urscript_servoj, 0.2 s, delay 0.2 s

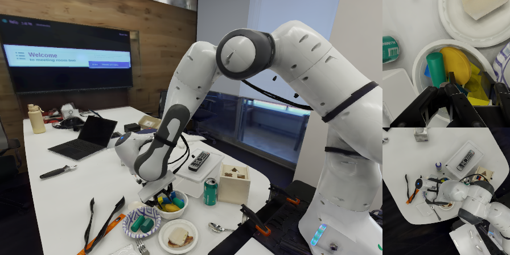R joints 30 50 -1 -102 -22 132 56, 503 221 83, -13 -39 -91, 14 90 -41, 40. Camera -34 567 641, 71 -63 -33, -66 -75 3
servoj([0.5255, 0.8785, -0.0129, -1.7851, -0.3849, 2.2992, 0.9693])
rq_move(138)

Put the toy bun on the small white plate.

servoj([0.5305, 0.8652, -0.0272, -1.8328, -0.4194, 2.3514, 0.9499])
rq_move(137)
